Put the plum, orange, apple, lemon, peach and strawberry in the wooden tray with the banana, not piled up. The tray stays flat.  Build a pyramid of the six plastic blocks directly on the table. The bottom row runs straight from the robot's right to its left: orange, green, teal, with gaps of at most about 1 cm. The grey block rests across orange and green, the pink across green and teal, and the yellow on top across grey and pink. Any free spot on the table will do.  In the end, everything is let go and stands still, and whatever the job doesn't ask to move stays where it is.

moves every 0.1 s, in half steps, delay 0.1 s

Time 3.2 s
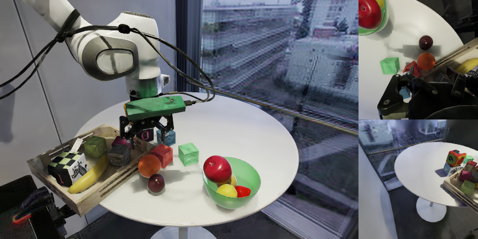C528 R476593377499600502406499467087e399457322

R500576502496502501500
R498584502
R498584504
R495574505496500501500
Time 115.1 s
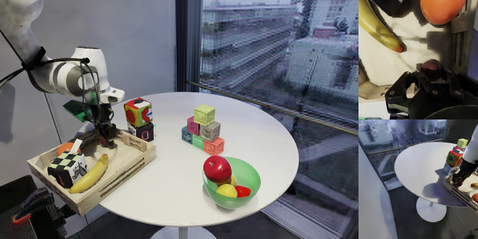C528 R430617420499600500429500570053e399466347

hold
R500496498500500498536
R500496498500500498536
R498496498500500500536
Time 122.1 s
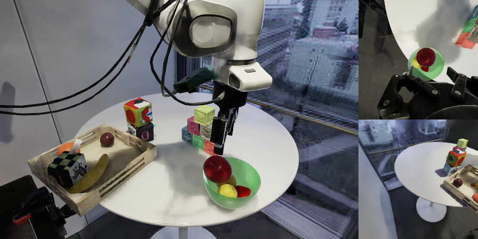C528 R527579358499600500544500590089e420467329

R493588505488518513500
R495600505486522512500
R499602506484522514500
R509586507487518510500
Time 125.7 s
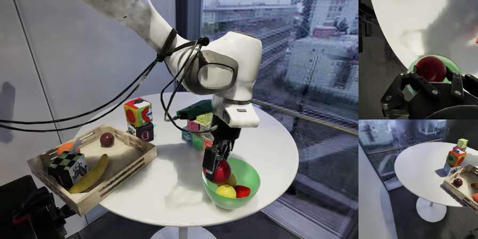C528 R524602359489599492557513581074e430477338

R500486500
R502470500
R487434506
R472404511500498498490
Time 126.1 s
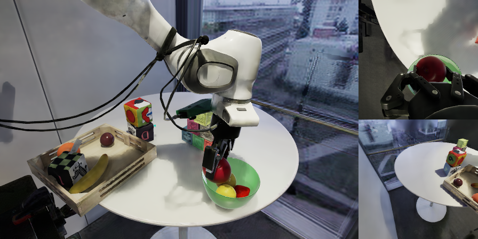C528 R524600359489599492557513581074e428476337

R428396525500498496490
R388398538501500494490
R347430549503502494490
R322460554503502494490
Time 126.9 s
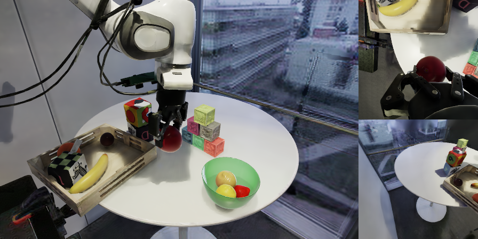C528 R487586374491599495557510582074e404459326

R353530550506502485490
R369536548508502487490
R394546543508502487490
R415556538505502489490
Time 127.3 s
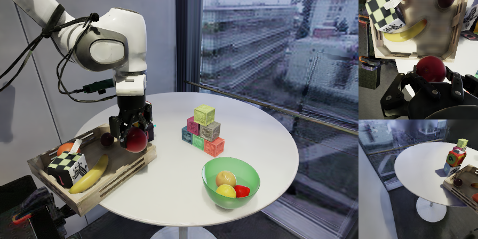C528 R465591381494600496556507582074e395456321

R442562531505502489490
R462566528503502490490
R483566522503504492490
R499564522503504492490
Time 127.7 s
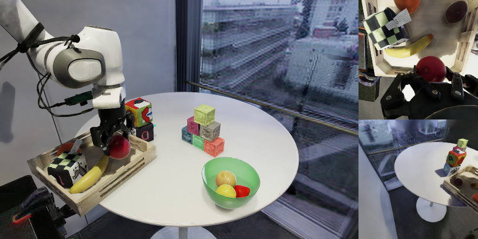C528 R450601384497600498556503583074e394456322

R509556521503504494490
R513548524503504494490
R515536524
R515526526
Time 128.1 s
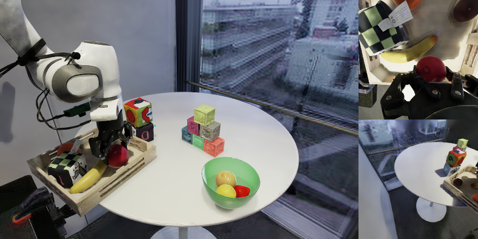C528 R449608384498600498556502583074e396457327

R515518526
R515514526
R515510526
R515508526
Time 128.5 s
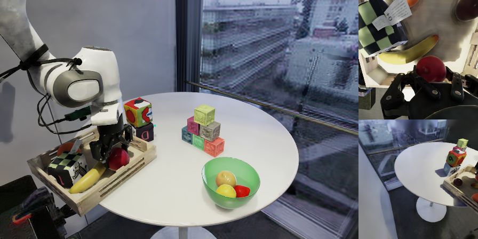C528 R449612384499600498556502583074e398458330

R513506526
R513504526
R513504524
R512502518
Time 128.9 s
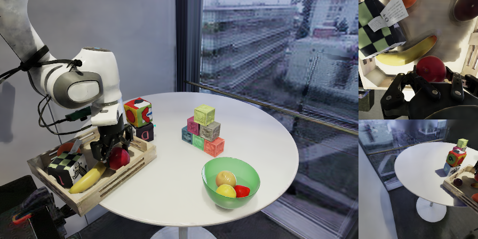C528 R449612385500600499557501582074e398459331

R511502511
R508502503
R504500499
hold
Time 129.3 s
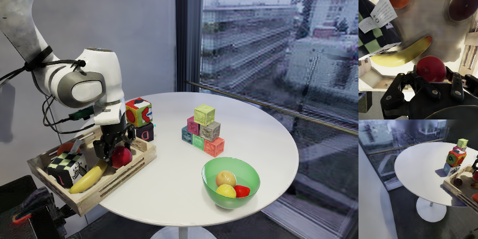C528 R450613387500600500558500582074e399459332

R500498496
R500498498
R498498498
hold
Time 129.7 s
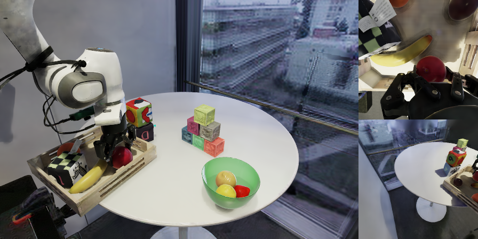C528 R451613387500600500558500581074e399460332

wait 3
R498496498
R498498498500498500515
R498496498500498500515
R498496498500498500515
R498496498500498500509
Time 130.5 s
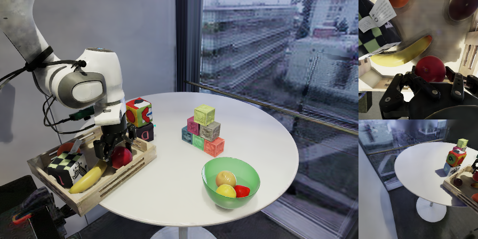C528 R450613387500600500558500582084e399460332

R498498498
R498498498
R499498496
R499498496
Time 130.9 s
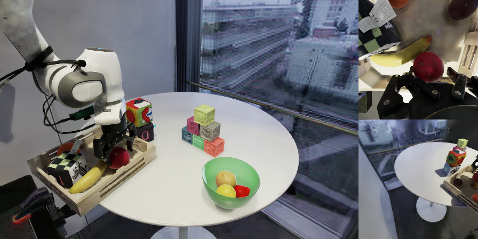C528 R451612388500600500558500582089e399460332

R499500496
R499500496
R499500496
R498482498
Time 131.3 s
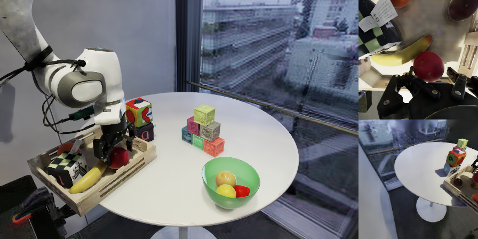C528 R450612387500600500557500582089e399459332

R500464498
R519442490502506502500
R537426480504512502500
R581428462508526503500
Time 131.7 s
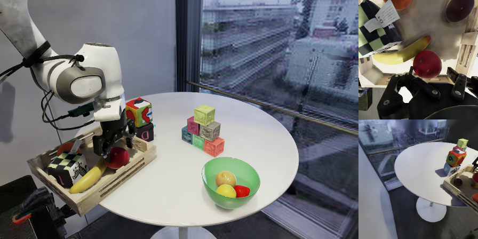C528 R451609388500600501557499582089e398458330

R617438448512536503500
R645456440517546508500
R657472439521554511500
R662484444522560515500
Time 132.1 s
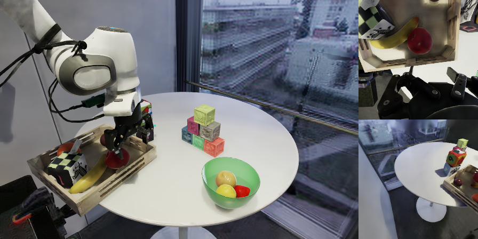C528 R465599380501600507569494572089e396456321

R666494448522562517500
R669502453522562519500
R671506455522562521500
R675508455521562523500
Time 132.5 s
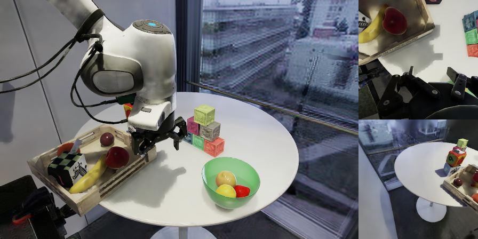C528 R490594368499597522591492541089e404458321

R679510454521560525500
R675512457519552525500
R668514461517546524500
R647516470512536520500
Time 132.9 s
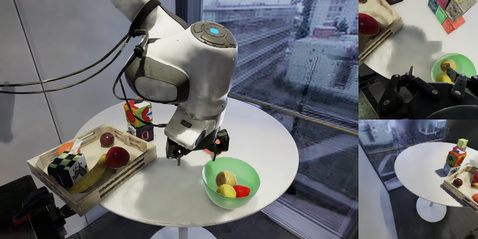C528 R512592358497594534599498513089e416463324

R630518480508528517500
R600520492504520515500
R576520502502514512500
R551520508501510508500
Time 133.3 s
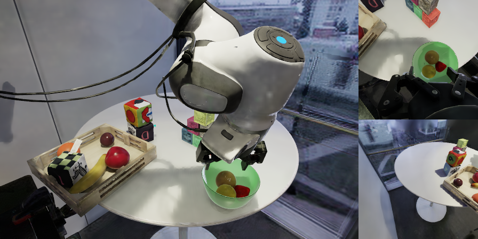C528 R528592352496592540600504500089e427470325

R533518510501508506500
R523518513501506506500
R517516512499506506500
R515514510499506506500
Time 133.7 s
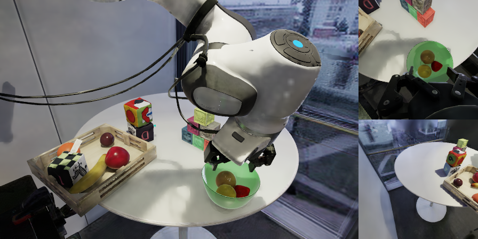C528 R532592352496592540600505499089e430473325

R513514510499504506500
R511514507
R509512505
R506508503
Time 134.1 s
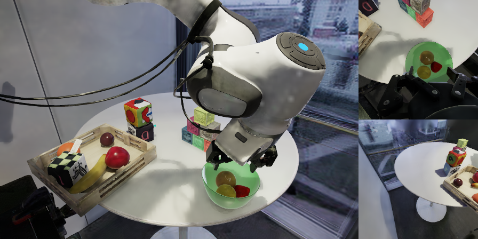C528 R533593353495591540600507497089e431474326

R502502502
hold
R498496502
R496496500
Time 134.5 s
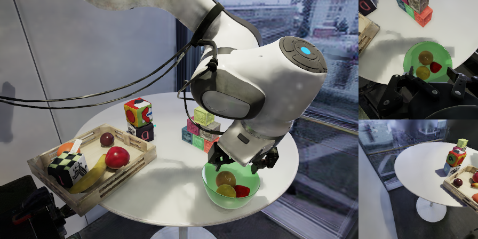C528 R534595354494592540600507497089e433476327

R496496500
R496496500
R496496500
R496496500
R496496500
R496496500
R495510505502500498478
R494524513502500498478
R493546523504500497481
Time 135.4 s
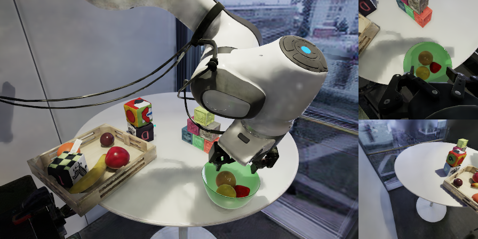C528 R534594354495591540600508496081e433476327

R492568531506500497491
R498580532505500493500
R502586529503500492500
R505578523503498492500
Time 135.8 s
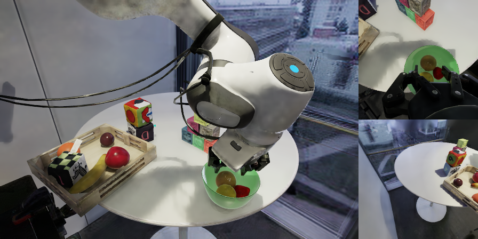C528 R532600359494590544600508495067e434477329

R506568519503498492500
R508556513501498492500
R511548511501498492500
R513538508501500492500
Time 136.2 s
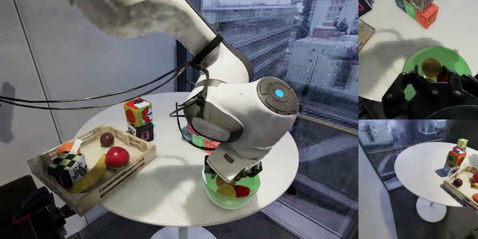C528 R531609363495589545600508496067e437481331

R513534506501500492500
R514528502499500494500
R514526500499498494500
R514522500499498494500
